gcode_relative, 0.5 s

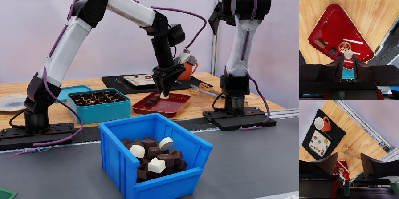R 266 -401 258, 56 -37 -74, -71 -67 -21, 84. L 173 -122 62, 6 -31 -95, -98 -22 1, 29. Camera -860 203 354, 93 -24 -29, -25 -97 0

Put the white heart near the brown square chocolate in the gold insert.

T2 G91 G1 X-8.6 Y68.8 Z16.5 A0.1 B0.2 C-0.1 S18.1
